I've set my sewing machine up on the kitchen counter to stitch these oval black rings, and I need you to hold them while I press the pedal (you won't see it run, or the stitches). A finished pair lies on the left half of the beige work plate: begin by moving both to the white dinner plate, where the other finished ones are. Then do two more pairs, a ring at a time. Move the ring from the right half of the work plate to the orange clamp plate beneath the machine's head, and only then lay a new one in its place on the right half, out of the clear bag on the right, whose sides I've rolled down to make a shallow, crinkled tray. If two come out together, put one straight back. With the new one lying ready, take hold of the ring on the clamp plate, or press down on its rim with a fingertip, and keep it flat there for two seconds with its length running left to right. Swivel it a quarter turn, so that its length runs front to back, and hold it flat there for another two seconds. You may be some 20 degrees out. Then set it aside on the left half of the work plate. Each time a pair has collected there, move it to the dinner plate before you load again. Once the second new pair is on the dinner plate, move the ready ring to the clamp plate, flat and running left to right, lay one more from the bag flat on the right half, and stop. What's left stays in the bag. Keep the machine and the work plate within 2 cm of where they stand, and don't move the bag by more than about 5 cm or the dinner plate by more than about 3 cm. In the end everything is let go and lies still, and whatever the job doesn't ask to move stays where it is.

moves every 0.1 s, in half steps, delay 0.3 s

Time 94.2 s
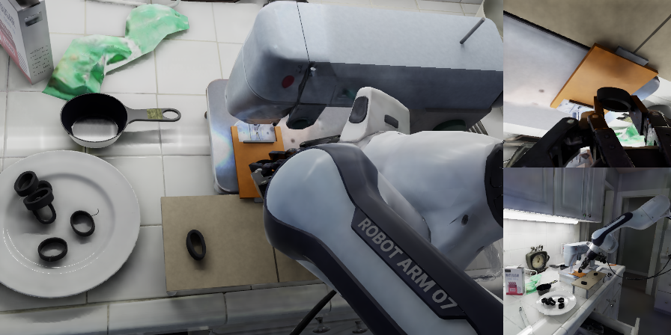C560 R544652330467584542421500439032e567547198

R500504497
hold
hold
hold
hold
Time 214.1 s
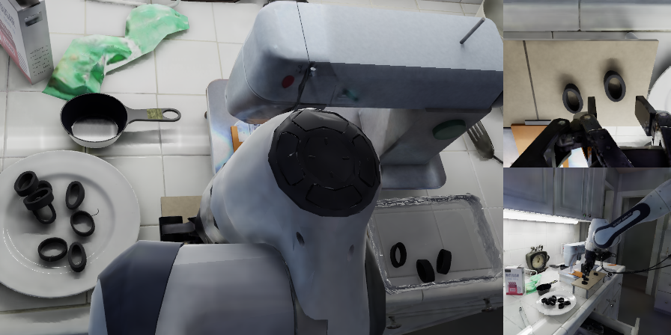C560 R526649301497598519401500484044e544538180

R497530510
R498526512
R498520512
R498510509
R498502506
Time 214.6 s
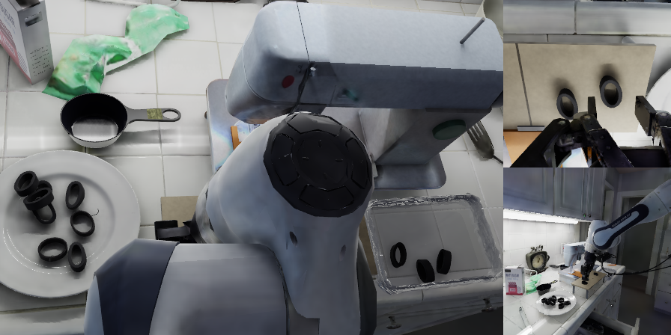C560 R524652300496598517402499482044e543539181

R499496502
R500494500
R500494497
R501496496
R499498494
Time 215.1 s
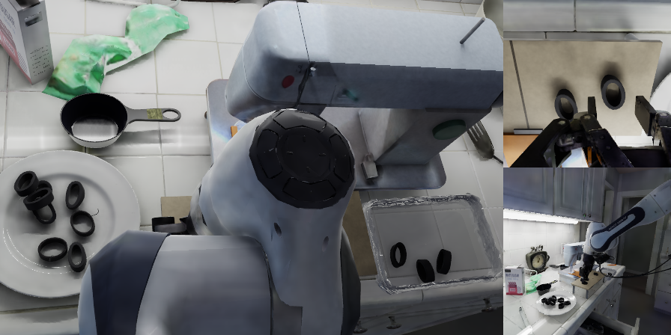C560 R524654302497598517401500483044e541541184

R499498494
R499498494
R499498494
R499498494
R501510493
R502522494
R502528494
R503532497
R503528503
R503524505
R504520508
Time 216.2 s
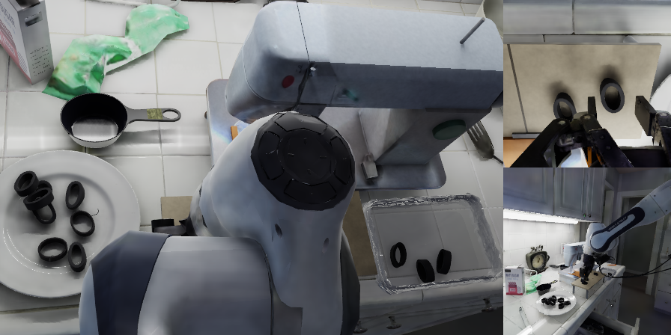C560 R524655301496599516401499483044e541541184

R504516511
R504514511
R504514511
R504512508503498497460
R503510505501498498460
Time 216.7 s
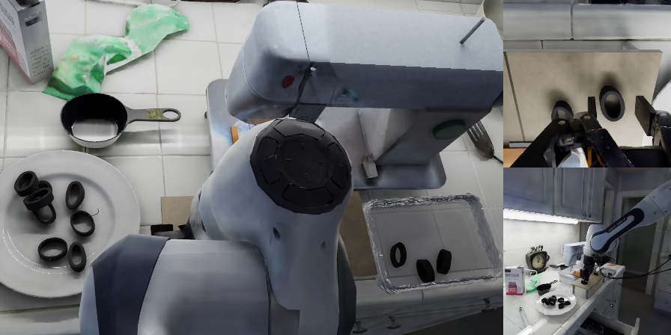C560 R524657300496599515401499483044e541542184

R500504503501498498460
R500500503500500500470
R499498502500500500477
R500498500500500500477
R500498500500500500478
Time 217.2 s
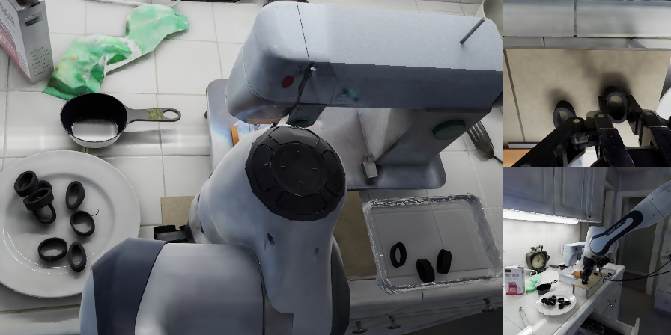C560 R524659301497599517402500482023e540542185

R500478500
R500458500
R485446506500498500490
R474440507498496499490
R430450520497488497490
R390462534495482496490
R356482548497478495490
R340502564498476493490
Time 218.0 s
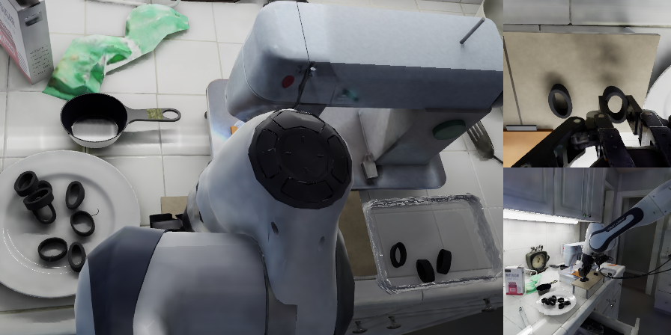C560 R521654304495598518402498481023e540542185

R374556560496476492490
R412602552496478492490
R459612539495484493490
R487600528497488495490
R498564524500494497490
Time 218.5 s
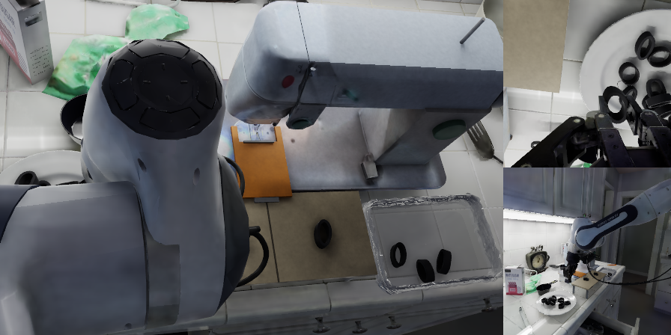C560 R495652310492598518406498466023e533549190

R496534517
R493512512
R492504509
R492502509
R494504508
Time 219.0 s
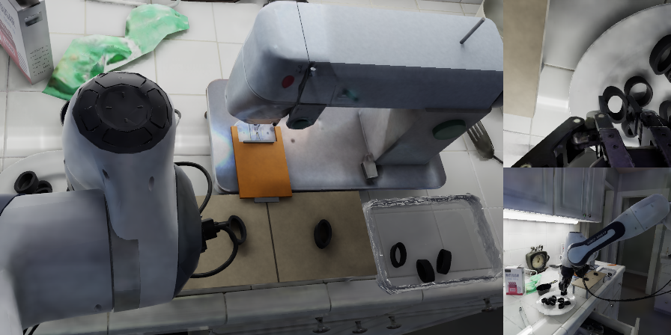C560 R493669313494599515408500461023e528559197

R494506508
R495506506
R495506506500500500514
R497504507500500500510
R497502507500500500510
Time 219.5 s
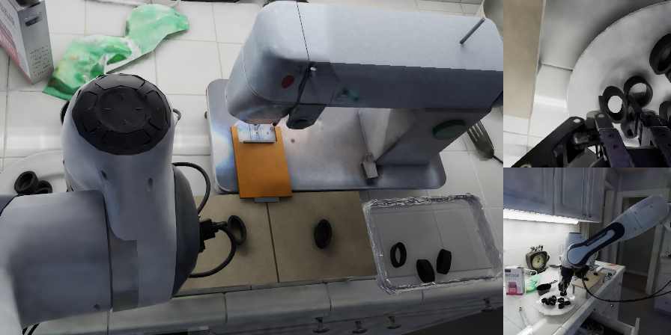C560 R492669313493599516408500461023e528559198

R495500509
R494500508
R494500508
R496500505
hold
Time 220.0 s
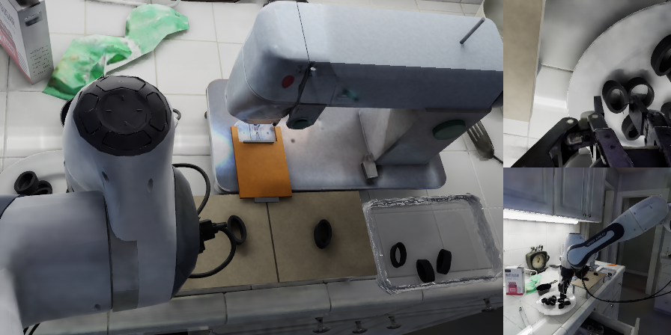C560 R493670313493599515408500461032e528560198

hold
hold
hold
hold
hold
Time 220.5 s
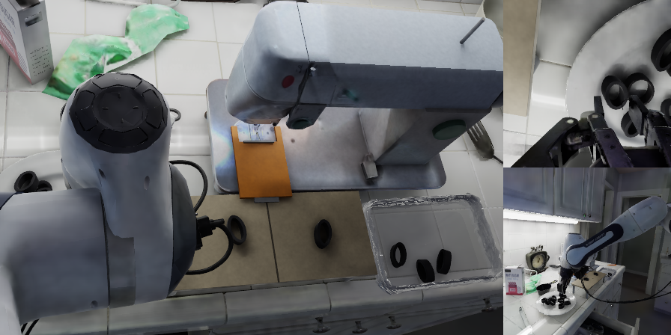C560 R492670315493598516408500461032e528561198

R500478497500500500508
R500456497500500500508
R509410495498500499506
R523370490498502499500
R579376482
R629398471
R670446458498504496500
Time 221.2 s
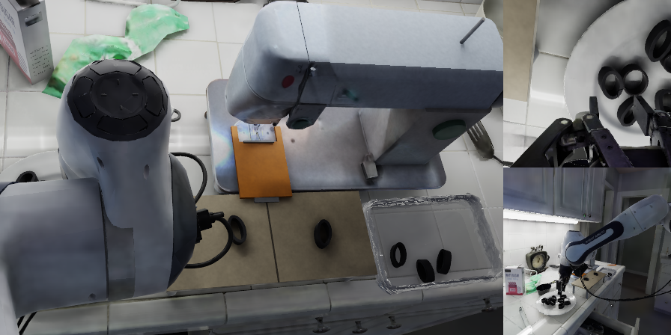C560 R491665316492598516408499460040e529559198

R692482444
R683502439
R666506441500502497500
R624508448
R590510455
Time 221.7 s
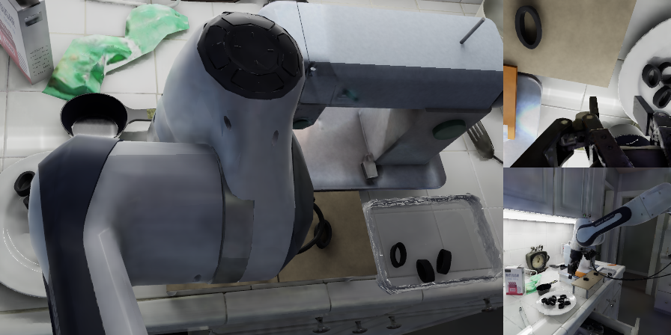C560 R511650316492598516407499463040e537550193

R550512463
R525516472
R510510478
R505504481
R504500483
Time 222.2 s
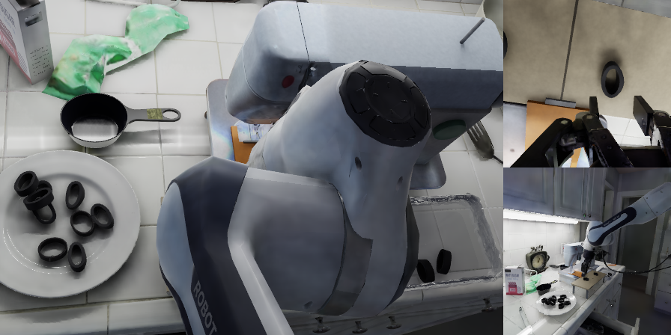C560 R535653311493599514406498465040e546544191

R503498484
R503498484
R503496487
R503496490
R504496495
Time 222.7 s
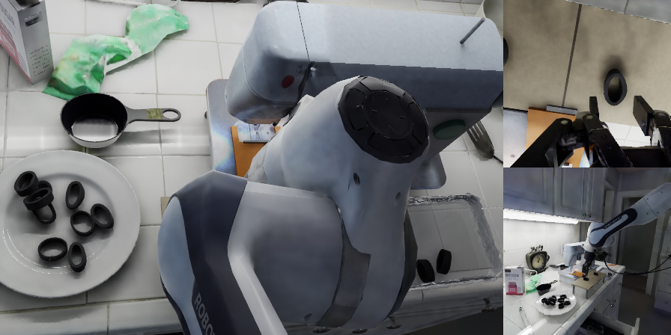C560 R535654310493599515407499464040e546543190

hold
hold
R502502504
R501504506
R501502506
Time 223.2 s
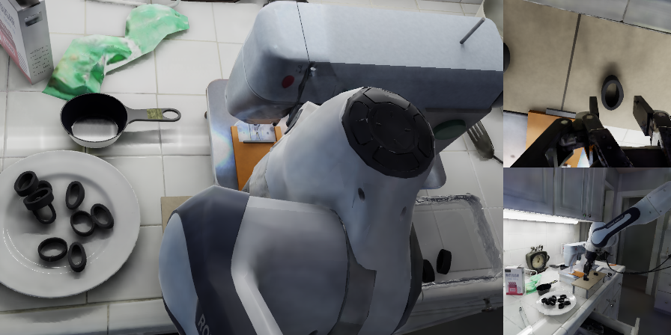C560 R536653307493599516407500463040e547542188

R501502506
R501502506
R501502506
R501502506
R499516504500504500500
R500528503500508500500
R499534504500506500500
R497534503
R496526502
R494518501
R493510499
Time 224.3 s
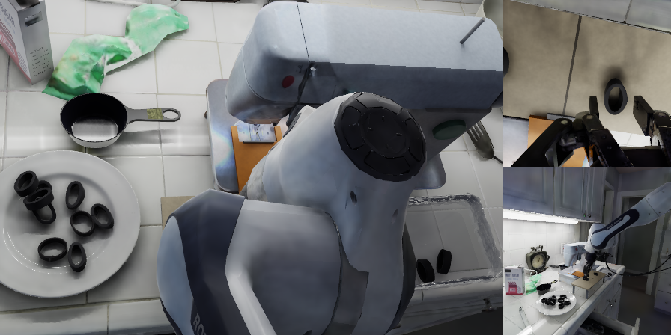C560 R536655308494599516406500465040e547542189

R493506499
R491504498
R491504498
R491504498501502506460
R493504499499502504460
R496502499500502503463
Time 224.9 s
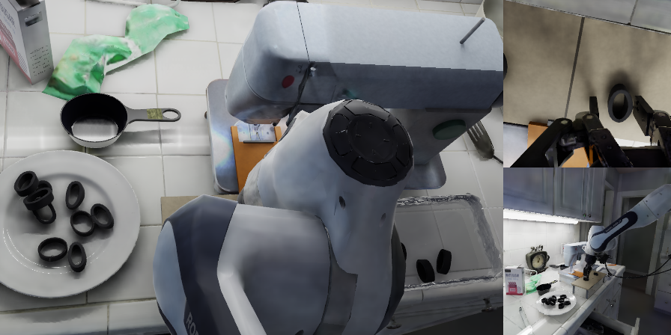C560 R537658308496599516406502465040e546544190

R500502500500500503474
R500500500500500500478
R500500500500500500479
R500500500500498500479
hold
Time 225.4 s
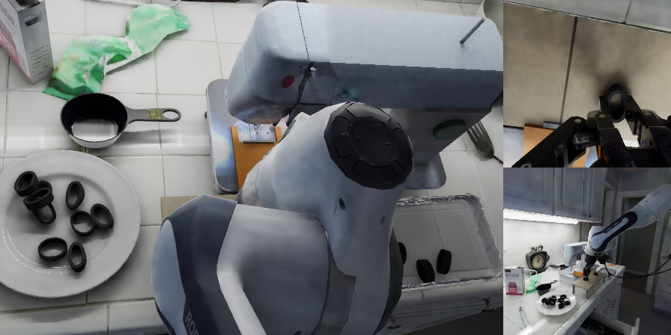C560 R536659308494599516406500466021e546544190

R500480500
R500460500
R486448499500502500490
R470440496500506500490
R423450487497514497490
R380462480495522496490
R344474477495528496490
R325482477495532493490
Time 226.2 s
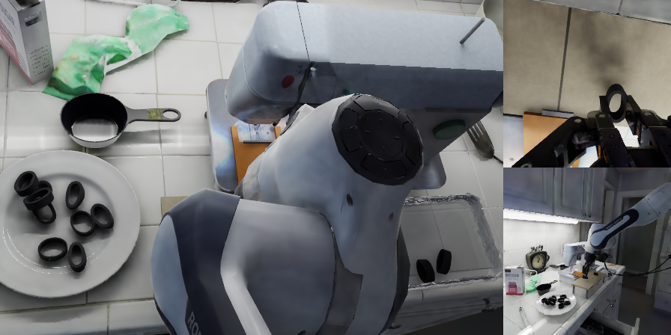C560 R533654309493598518405499468021e546543189

R325486482495534493490
R330492488496534492490
R336506496498536490490
R341520500498536490490
R370560505497534487490
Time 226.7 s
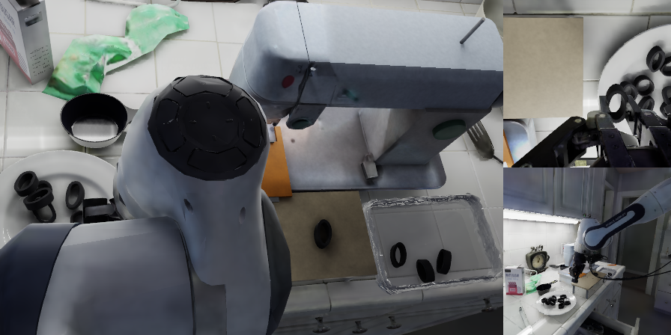C560 R501650303493598518401496485021e538544185

R398592508497532487490
R439596515499526489490
R463586517500520490490
R479554519501512493490
R483530517501506496490
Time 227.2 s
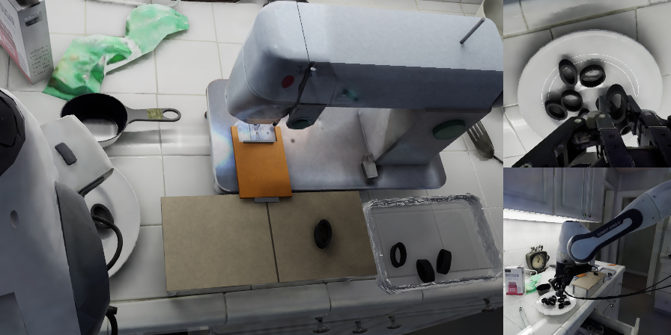C560 R473658300497599517400496505021e525553187

R486510514
R487502513
R491500511
R492502509
R492502509
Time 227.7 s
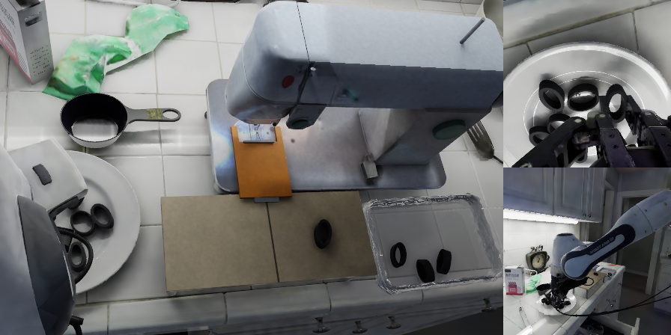C560 R470669301501599516401500510021e519560191

R492504509
R492502509501504498514
R492502509501504498510
R492500509501502498510
R492498509
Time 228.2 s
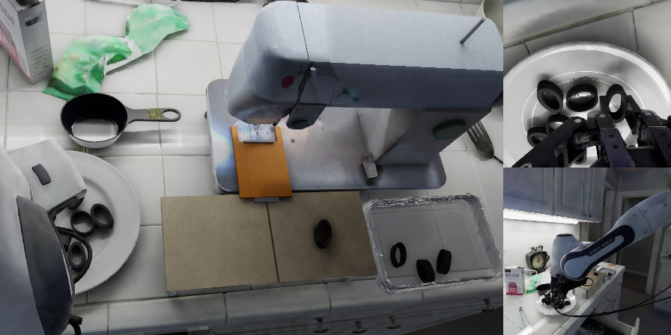C560 R470670301501599516401500511021e519561191

R494498508
R494498508
R495498506
R496500505
hold
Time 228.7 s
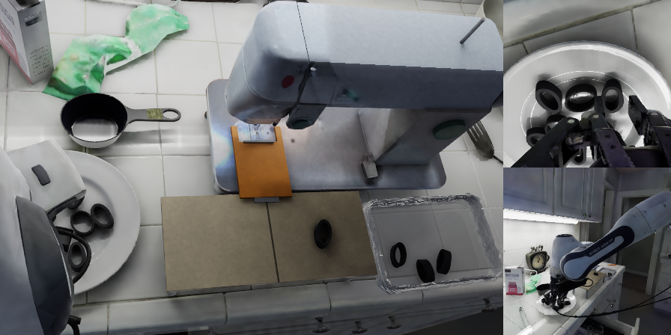C560 R470670301501599517401499511031e519561191

hold
R505498497
R505498497
R505496497
R504498498
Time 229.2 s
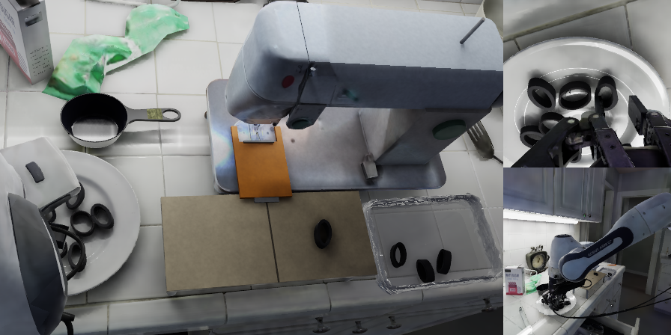C560 R469670302501598518401499511031e518562192

hold
hold
hold
hold
R507480498501508498523
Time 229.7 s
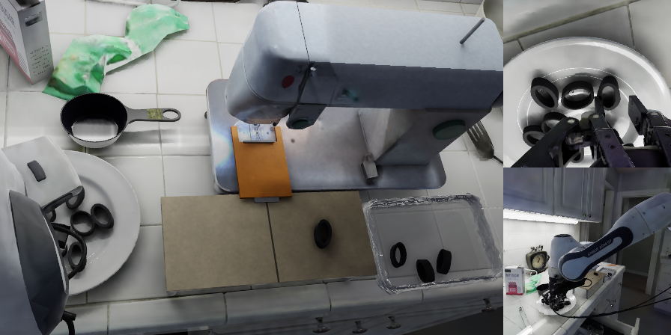C560 R469670302502599517401500512031e518562191

R514460499503514497523
R533420501508528493520
R550384499510540490510
R589380498512550489500
R622392496512556489500
R654436493512560489500
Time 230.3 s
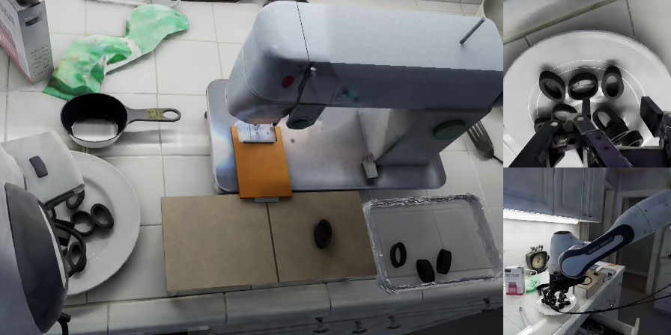C560 R472665303506598519402502521054e518561190

R675476490510560488500
R681502486510560488500
R679510485512560489500
R675510484512560489500
R669506488514558489500
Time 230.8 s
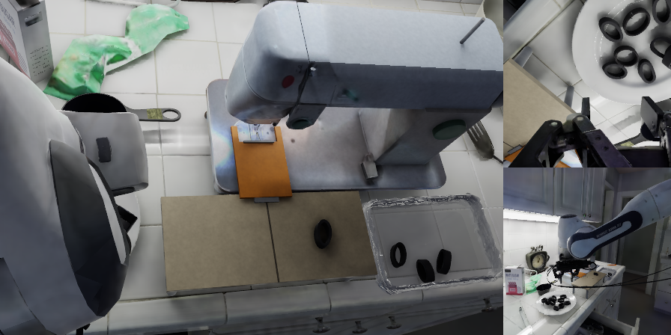C560 R496648307522595522417506555054e521553184

R668504489516558490500
R667504491516558490500
R667506494516558490500
R666510498514556489500
R655514502513552487500
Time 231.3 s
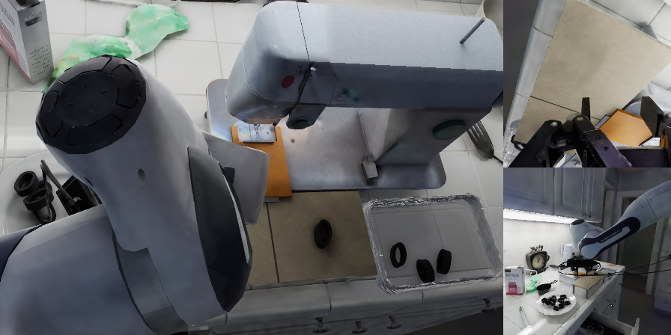C560 R527649308538591518443508582054e524551184

R644516503510548488500
R611520502508536491500
R580522503506526492500
R540524504504514495500
R516526505501506498500
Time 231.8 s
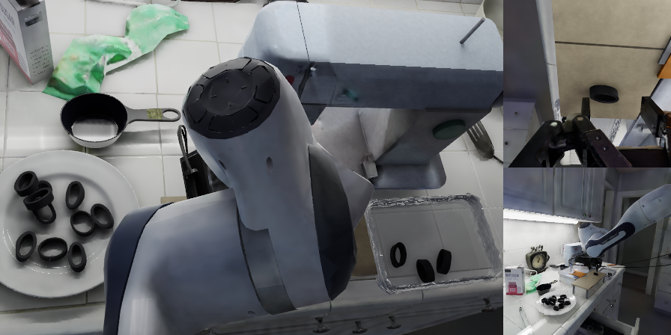C560 R561649308550586509480502598054e526552188

R502520507
R497516507
R497512507
R497510507
R497510507
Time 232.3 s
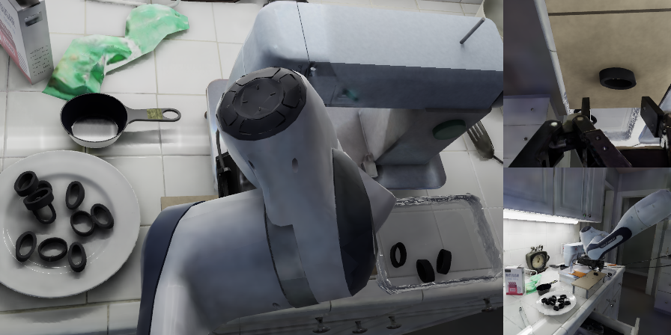C560 R569651307554584505489501599054e526555191

R497510507
R495510506
R495510506
R496506505
R497504503
hold
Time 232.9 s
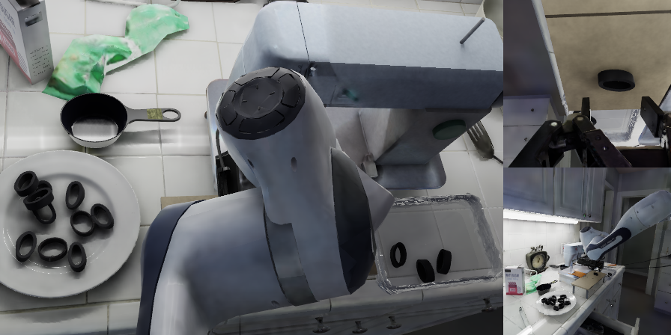C560 R569652308553584505489501599054e526555192

hold
hold
hold
hold
R501512498500500500500
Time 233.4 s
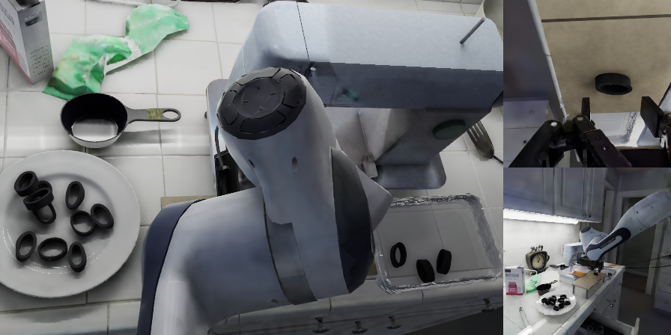C560 R569653309552585506489500599054e526556192

R501524498500502500500
R501530498
R504530498
R504522498
R501514498
R500506497
R500502497
hold
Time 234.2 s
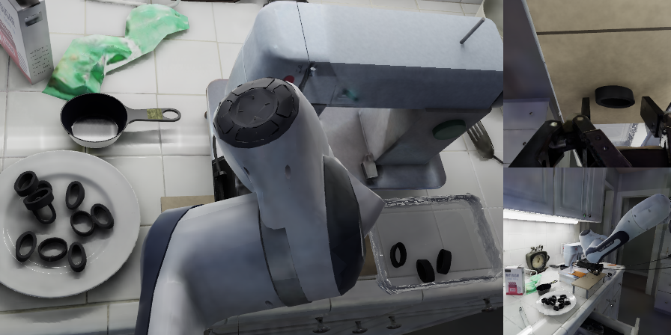C560 R569657309553585505489501599054e525558193

hold
hold
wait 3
R500502497500502500460
R500502497500502500460
R500502497500500500460
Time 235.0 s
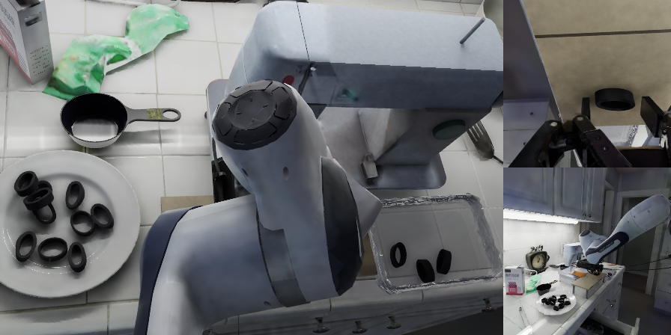C560 R569658309553585505489501599054e525558194

R500502497500500500460
R500502497500500500462
R500502497500500500462
R500480497500500500462
R500460497
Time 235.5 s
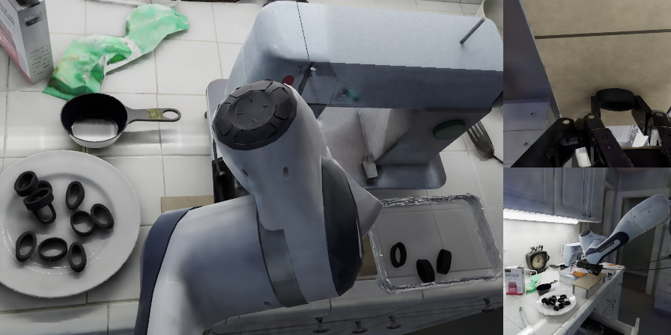C560 R569658309553585505490500599038e525558194

R492452504500482500490
R485446509500464500490
R475454516498438499490
R466468516496420499490
R462478515494408498490
R459486513494402498490
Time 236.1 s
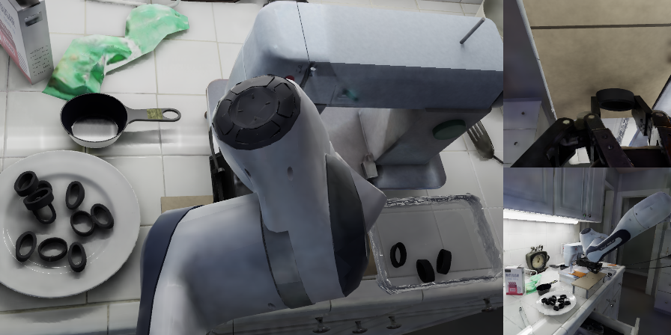C560 R567654311552585511481498598038e526555192

R456488513493400499490
R455490515493400499490
R458488517494400501490
R460484521496400499490
R462482521497398497490
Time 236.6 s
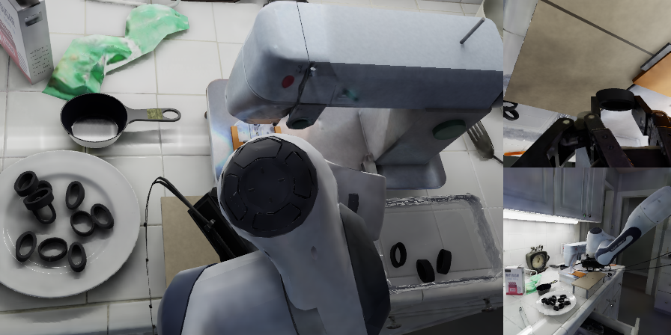C560 R559652318539584537433499574038e532548188

R461482523498400496490
R463486524500400497490
R464492525501400496490
R472502529501412496490
R478512534502424494490
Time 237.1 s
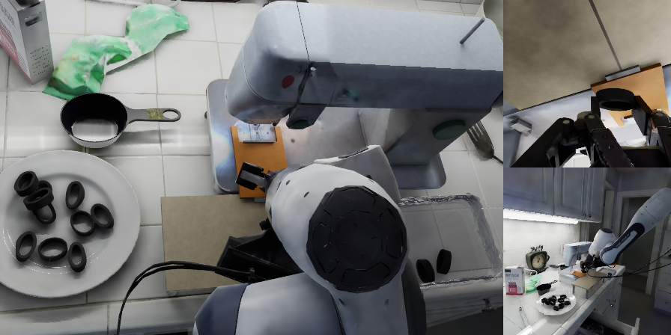C560 R550652323510585552402498522038e548543190

R488518534502450494490
R495528532501472496490
R496532525498484496490
R495530519497490497490
R500524516497492497490
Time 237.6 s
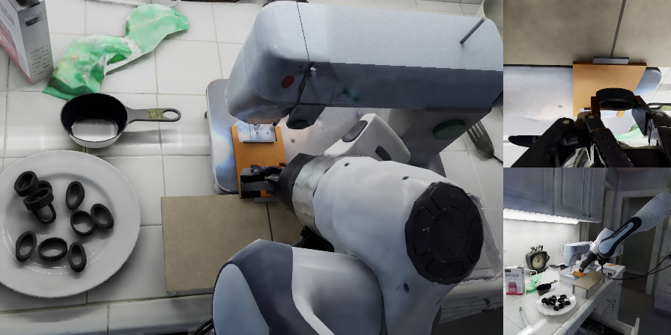C560 R545651327487584552403499478038e564543194

R504518514498494499490
R507516513498494499490
R507516513
R507516511
R504512508
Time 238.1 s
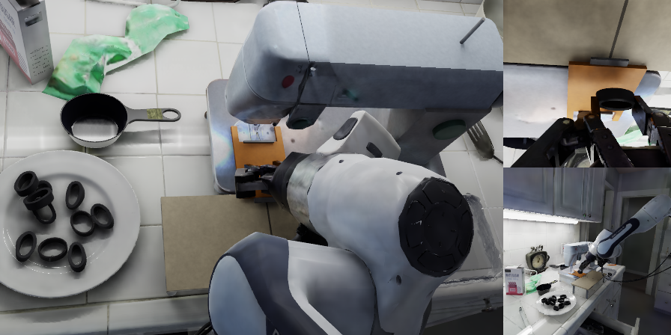C560 R543653328485584552403499474038e564545196

R500510503
R497508500
R497506497
R498506496
R499504494498500499518
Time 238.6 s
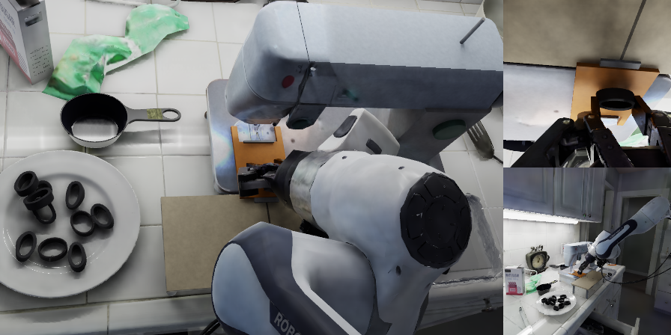C560 R544655330485585551404500472038e565546198

R501502496498500499518
R501500496500502500518
R501500496500502500512
R501498496
R501498496
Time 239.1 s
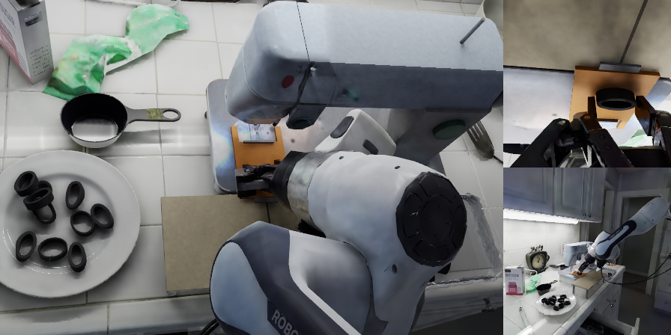C560 R544656330485585551404500472049e565547199

R501498496
R501498496
R501498496
R501498496
R501498496
R501498496
R501498496
R500498497
R500498497
R500496497
R501496496
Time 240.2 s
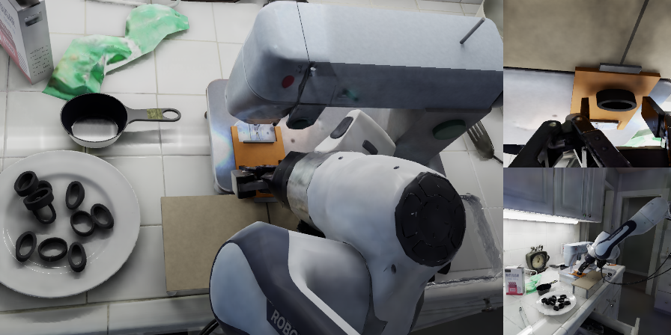C560 R544657330485585551404500472056e565547199

R501496496
R501498496
hold
hold
hold
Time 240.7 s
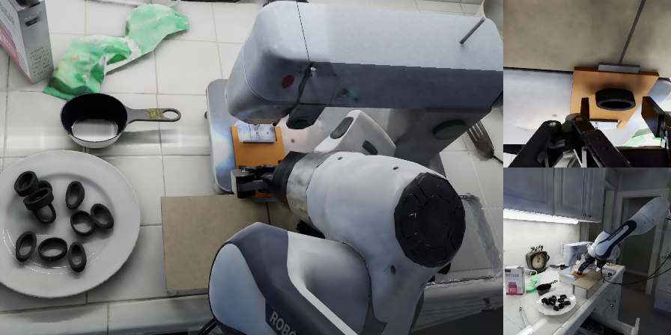C560 R544656330485585551404500473056e565547199

hold
hold
R503480493
R507460482
R521458468495492496500
R534466455492486494500
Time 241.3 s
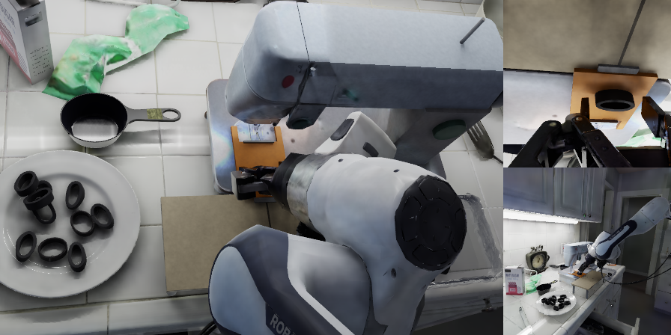C560 R544656329485585551404500473056e565546198

R580480446483468486500
R618490443475452480500
R653494444470440476500
R670492449469434475500
R668490458469428475500
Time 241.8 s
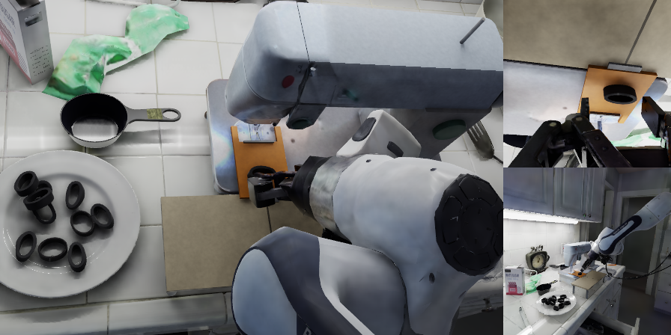C560 R548651325486586549405502469056e566542193

R665490464469426475500
R663500470469426475500
R668510474469426472500
R634556487470430473500
R599596498470434476500
